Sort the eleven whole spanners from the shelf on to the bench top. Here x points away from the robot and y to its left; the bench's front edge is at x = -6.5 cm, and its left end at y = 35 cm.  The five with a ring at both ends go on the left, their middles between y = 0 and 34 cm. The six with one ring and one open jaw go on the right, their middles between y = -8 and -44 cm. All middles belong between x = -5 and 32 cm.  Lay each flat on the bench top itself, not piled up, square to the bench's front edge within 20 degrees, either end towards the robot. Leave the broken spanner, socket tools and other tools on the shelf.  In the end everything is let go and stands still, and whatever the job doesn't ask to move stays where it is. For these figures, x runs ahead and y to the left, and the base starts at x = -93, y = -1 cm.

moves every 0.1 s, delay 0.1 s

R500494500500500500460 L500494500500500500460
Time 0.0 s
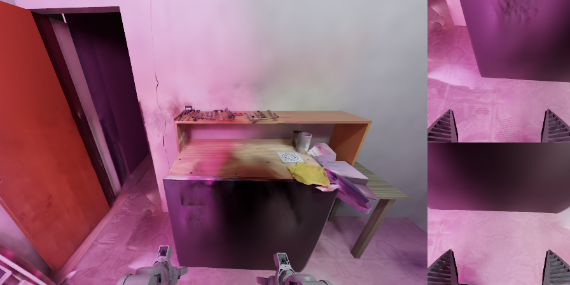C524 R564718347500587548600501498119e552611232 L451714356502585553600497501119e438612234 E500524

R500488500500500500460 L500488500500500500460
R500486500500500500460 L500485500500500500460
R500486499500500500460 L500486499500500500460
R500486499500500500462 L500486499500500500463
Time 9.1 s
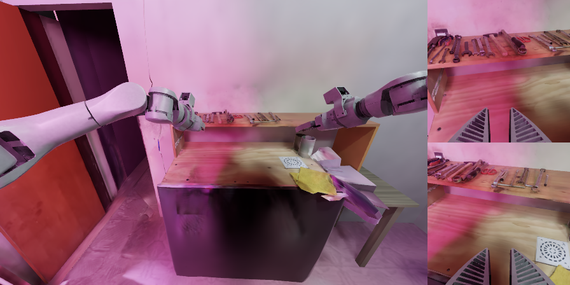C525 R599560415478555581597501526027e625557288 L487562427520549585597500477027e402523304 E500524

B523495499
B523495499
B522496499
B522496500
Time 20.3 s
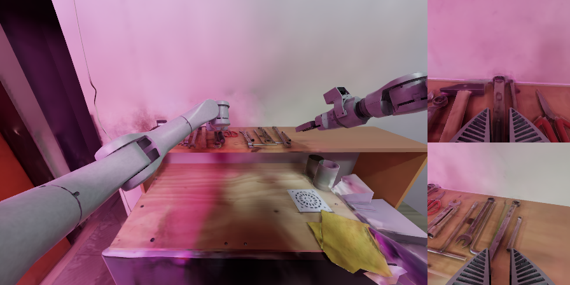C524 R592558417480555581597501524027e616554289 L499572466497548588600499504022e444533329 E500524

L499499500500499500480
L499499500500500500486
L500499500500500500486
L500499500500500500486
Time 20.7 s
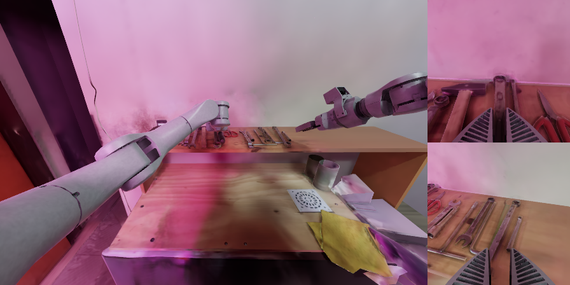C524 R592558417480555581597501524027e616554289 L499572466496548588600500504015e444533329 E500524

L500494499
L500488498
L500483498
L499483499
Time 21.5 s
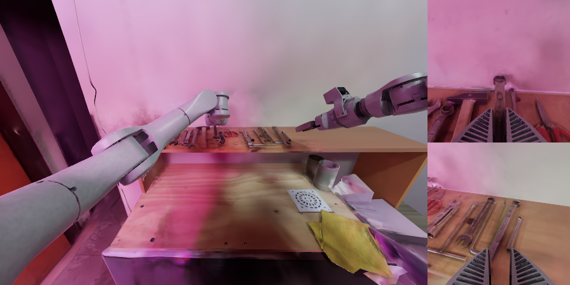C524 R592558417480555581597501524027e616554289 L498565465497548588600500504015e443530329 E500524

L499483498
L499484498
L500491499
L500496500e501503500
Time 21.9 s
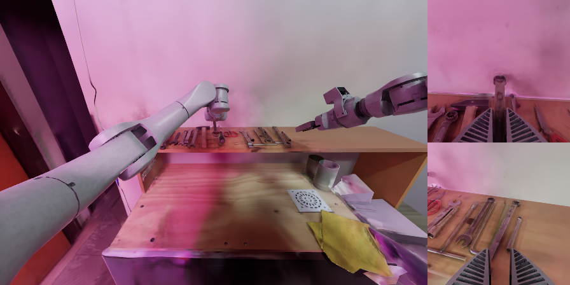C524 R592558417480555581597501524027e616554289 L498559464497548588600500504015e442527329 E500524

hold
L502503499
hold
hold
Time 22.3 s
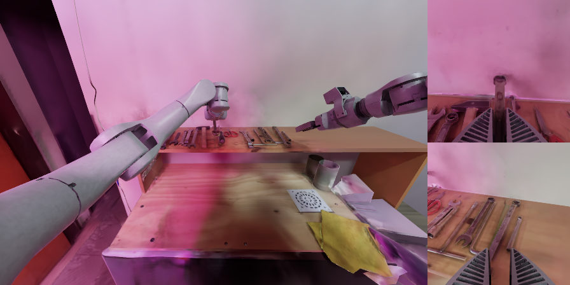C524 R592558417480555581597501524027e616554289 L498558464497548588600499504015e442528329 E500524

hold
L501502500500501500490e498502500
L504506499499504497490e490507500
L506510498498509494490e480514499
L507513494498512491490e469521496
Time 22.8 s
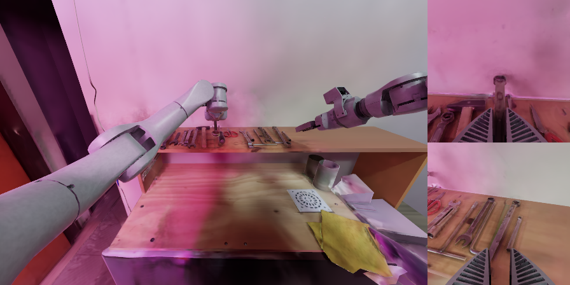C524 R592558417480555581597501524027e616554289 L499558464500548588600498501015e441529329 E500524

L505514487498515490490e461527492
L503511479499517489490e455530487
L499508469500519490490e450531481
L495504458501520491490e448531475
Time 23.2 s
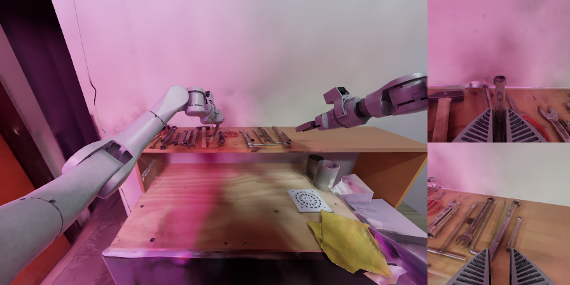C524 R592558417480555581597501524027e616554289 L503561458526547584596483480015e426538326 E500524

L491502446501521493490e447528469
L491504433501522496490e449523464
L491507422501522500490e451518460
L493512414501522503490e456512458
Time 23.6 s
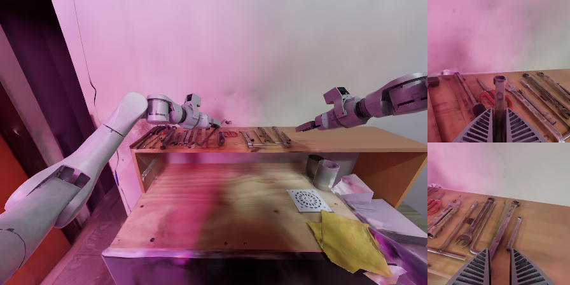C524 R592558417480555581597501524027e616554289 L502558432559540570580474447015e403550313 E500524

L495518410500521505490e461506458
L496524410498519507490e467501460
L496527417497517508490e473497465
L496526429497515508490e480495471
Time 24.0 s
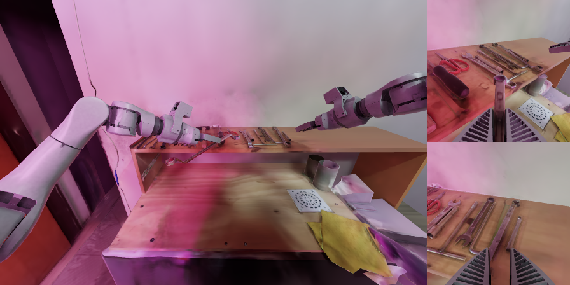C524 R592558417480555581597501524027e616554289 L501564396574545550563479425015e388552297 E500524

L497521445497511506490e486495479
L497514467498506504490e492497487
L499506486499502502490e497499495
L500501496
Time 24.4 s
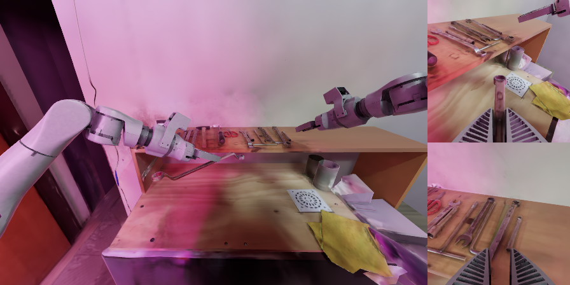C524 R592558417480555581597501524027e616554289 L499571377576552538554481418015e382551290 E500524

hold
hold
hold
L496513510500497501490e500502500
L484550534500489507490e503509500
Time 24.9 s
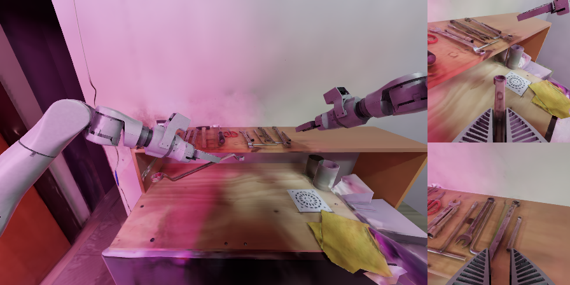C524 R592558417480555581597501524027e616554289 L499572377576552539554482418015e383551289 E500524

L468594554502481514490e506517500
L456616554503478518490e507524497
L452617537504480519490e507526495
L458594519505484516490e506523493
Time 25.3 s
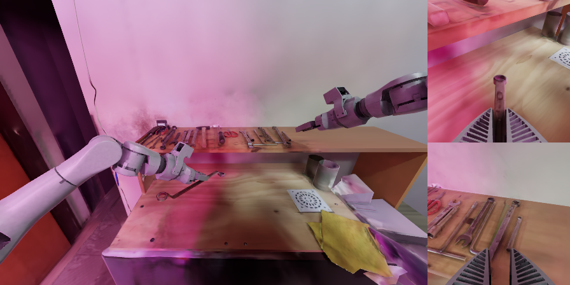C524 R592558417480555581597501524027e616554289 L485610397550564558576500435015e385557289 E500524

L474559506503491510490e504516494
L489523502501496504490e501506497
L497504502
hold
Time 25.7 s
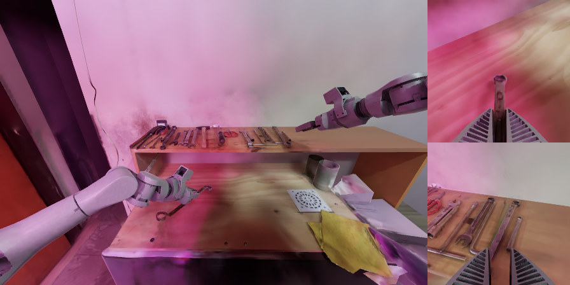C524 R592558417480555581597501524027e616554289 L476631400534567566582512444015e386563288 E500524

hold
hold
L501500510503497497490e503509498
L499503529509487492490e514533492
L485512541513474488490e529558482
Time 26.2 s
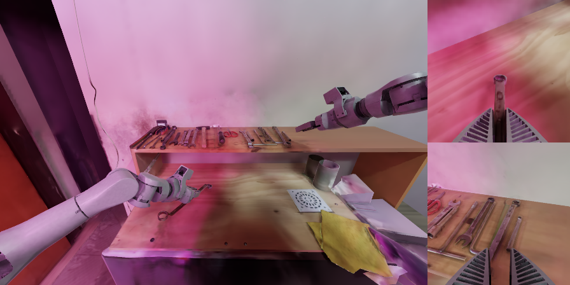C524 R592558417480555581597501524027e616554289 L476630405533563571585512449015e388567286 E500524

L470529529511466486490e539570470
L458542506506466487490e540563463
L466540491502476491490e529541468
L487524490499490496490e514518484
